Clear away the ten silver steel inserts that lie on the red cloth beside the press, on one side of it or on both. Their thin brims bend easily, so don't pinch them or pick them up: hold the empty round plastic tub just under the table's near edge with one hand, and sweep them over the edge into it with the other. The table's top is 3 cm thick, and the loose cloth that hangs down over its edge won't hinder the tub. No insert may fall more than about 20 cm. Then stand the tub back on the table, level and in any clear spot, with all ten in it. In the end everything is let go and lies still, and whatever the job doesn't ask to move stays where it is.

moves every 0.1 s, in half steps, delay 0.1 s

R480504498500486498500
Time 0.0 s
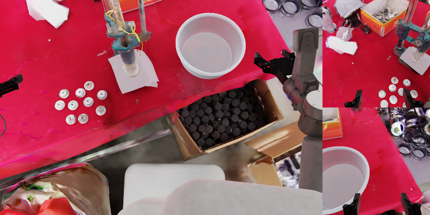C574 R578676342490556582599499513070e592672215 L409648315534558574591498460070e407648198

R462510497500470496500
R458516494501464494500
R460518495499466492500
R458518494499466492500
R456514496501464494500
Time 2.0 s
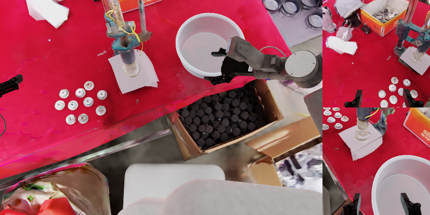C574 R535688337428562529526486595070e617655244 L409648315534558574591498460070e407648198

R490512501500488498500
R490510503500490498500
R490510503500490498500
R490508503500490500500
R492506503500492500500
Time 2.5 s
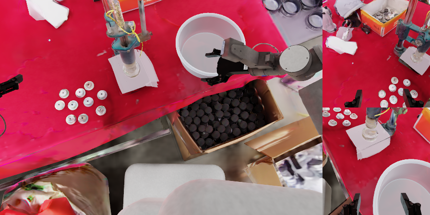C574 R533691337426563523517485597070e615655248 L409648315534558574591498460070e407648198

R496504502e505490510
Re508492505
R504500502
hold
hold
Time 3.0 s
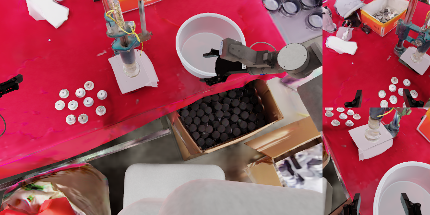C574 R532692337425563521515486598070e615654250 L409648315534558574591498460070e407648198

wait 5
R500530500500500500471
R500554502500500500471
R496564498498502500480
R494546496
R497522494498500500460
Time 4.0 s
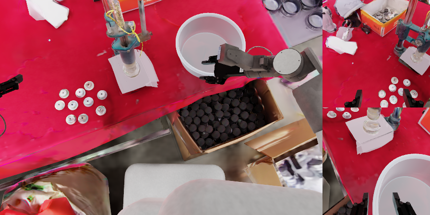C574 R533700338426564522515485598042e614655250 L409648315534558574591498460070e407648198

R496506498500500500460
R496502498500500500472
R496500498500500502492
R496500498
R496500498500500502496
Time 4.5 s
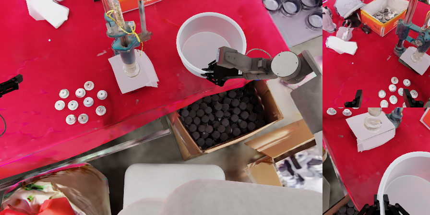C574 R532702338426564522515485598006e614655249 L409648315534558574591498460070e407648198

R496500500500500500495
R496466500
R498432500
R501442506
R505474508
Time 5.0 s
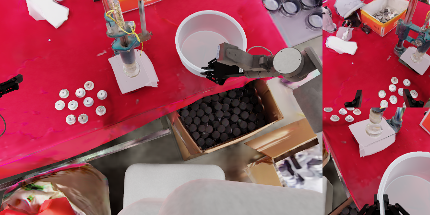C574 R532694338426564521515485598006e615655250 L409648315534558574591498460070e407648198

R504496502
R502496502
hold
hold
hold
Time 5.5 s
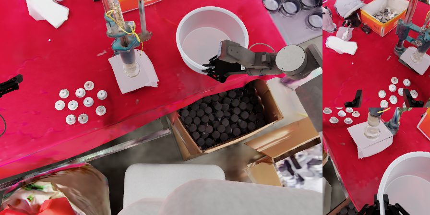C574 R532694338426564521515485598006e615654250 L409648315534558574591498460070e407648198

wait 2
R503500488500498500495 L502504502
R506500476500494500495 L502508504
R507504468500494500495 L503512506
R507506466500494500495 L501512506e491484487
R505506466500494500495 L501512506e489480485
R507506468500494500495 L500516502496498502500
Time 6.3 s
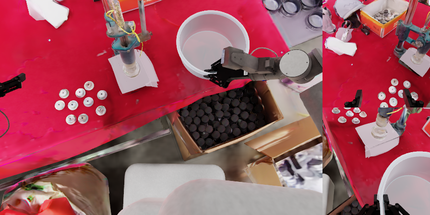C574 R533693331425564518511484598006e619653247 L410650317534558574591498460070e407647197

R507506468500494500495 L502514504
R507506470498494500495e521486488 L504512504
R505504470498494500495e521484490 L504510504500500500492
R507504470500494498495 L504510504498498500492
R507502468502494500495 L504512504498498500495e494490496
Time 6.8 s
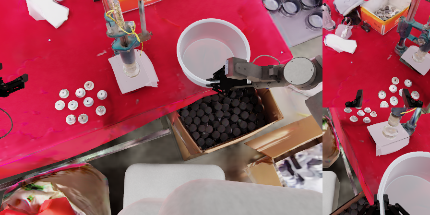C574 R535693325424564514506484599006e623651243 L411653317533559573592497461064e406646196

R507506466500494500495 L504510504e495488494
R507506468498494500495 L504514502
R505504468498494500495 L504514504
R507504468500494500495 L504514504498498500500
R507504470 L502510504
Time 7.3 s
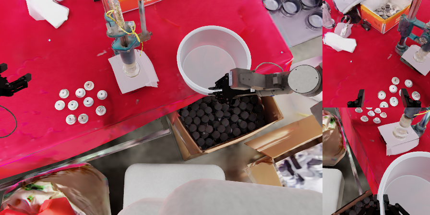C574 R536694317424564510500484599006e626649239 L411656319532560573592497462063e406645196

R507504470500494500495 L502510504
R505504468500492500495e519482490 L502510504498498500500e494490497
R507504466498494500495e521480490 L502512504e492488497
R509506469498494500495 L504514502496498502500
R507504468500494500495 L506514503
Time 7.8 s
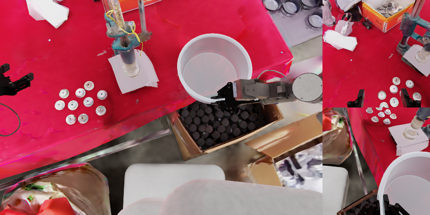C574 R538694311423563507496484599006e630646237 L411658319531561573593497463063e405644196

R507506466500494500495 L506510503
R507504466500494500495 L504510504498498500500
R507504470498494500495 L504510504
R504504472498494500495 L506510503498498500493e494490497
R505504470500494500495 L504510502498498500493e492488495
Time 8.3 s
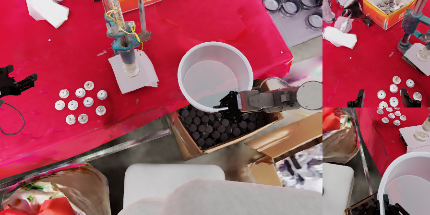C574 R539694304423563503491484598006e633643233 L412660320530562572594496465062e405645196

R507504466500494500495 L504512500496500502495
R507504466500494500495 L504512502
R507504468498494500495 L504512502498498500500
R507504468498494500495 L504512504498496500500
R507504466500494500495e515476491 L506510503
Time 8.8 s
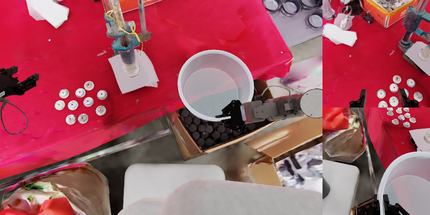C574 R541695296423564499485484598006e635639230 L413663321528564572594496467056e404643196

R507502470500494500495e515476493 L506508503498498500500e492486497
R507504468498494500495 L504510502e488484497
R507504468498494500495 L504512500496498502500
R507506466500492500495 L504512500
R505504466500492500495 L506510503496498500500
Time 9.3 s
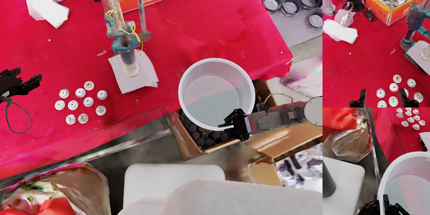C574 R542695289423563494479484597006e638634228 L414666321526566571595495469056e403642196

R505504466498494500495 L506510503
R507504466498494500495 L506508503498498500500e490486499
R507504466500494500495 L504510502e488484497
R507504470500494500495 L504512498496498502500
R503508470498494500495 L504512498496498502492
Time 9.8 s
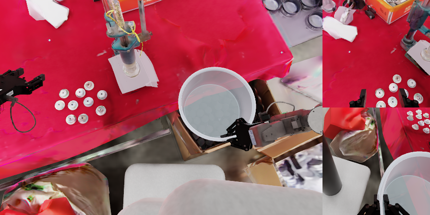C574 R544695282423563490475484595006e640631226 L414668322525567570596495471056e402641197

R501510470498494500495 L506508503496498500492
R497512466498492500495 L506510503496498500495e490488501
R499512466500492500495 L504510502498498500500e488482501
R497510466500492500495 L502512498496498502500
R499512466498492500495 L504514498496496502500
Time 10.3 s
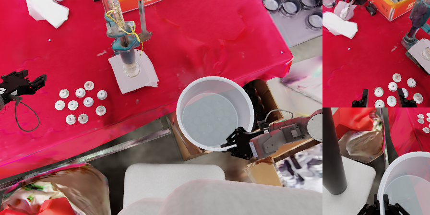C574 R544697275424564485468484593006e641629224 L415671322523569568596494474049e401639197

R497510468498492500495 L506510501
R498510472 L508508501498498500500e490484501
R492514475500494500495 L504508500e486478501
R488520477500494500495 L504510498496498502500
R480520478498494502495 L504512500496496500500
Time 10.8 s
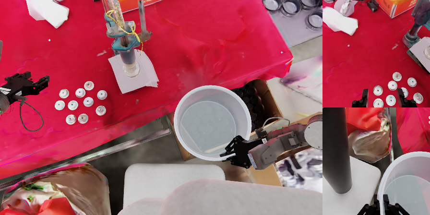C574 R543700269426564481463484592006e641629224 L416673322520571568597494477049e400637198

R480520480498494502495 L506510501496498500500e490486505
R480520480 L506510501496498500500e486478505
R481518482500494502495 L502512498496496502500
R482520480498494502495 L502512498496496502500
R483516485498496500495 L506508501e488482505
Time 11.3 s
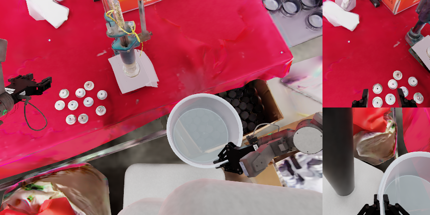C574 R539704265426564478459484590006e639634224 L417675322518573566598494480049e398636199

R481516488500496500495 L506506501496498500493e484474505
R479518490 L502510498496498502493
R477520490500496502495 L502512498496496502495
R477522490500496502495 L506512497
R475520490500494502495 L506508499496498500500e485474507
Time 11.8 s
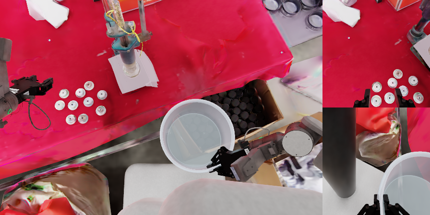C574 R534709262427564475456484588006e636640224 L418678322516575564598493483042e396633200

R475520490 L504510498496496500500e481466508
R477520492500496500495 L500512498496496502500
R479518490 L504510498
R479518490498496502495 L506508499496498500500
R479520490498496502495 L504508500496496502500e487476513
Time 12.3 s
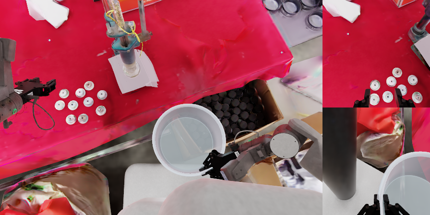C574 R530714260428564473453484587006e632645225 L419680322515577563599492486042e394630201

R477520492500496500495 L504508498496496502500e485470513
R475520490500494500495 L504510496494498501500
R475520490 L504510498
R477520490500496502495 L504510498496498502500
R477520490 L504510498496496502500
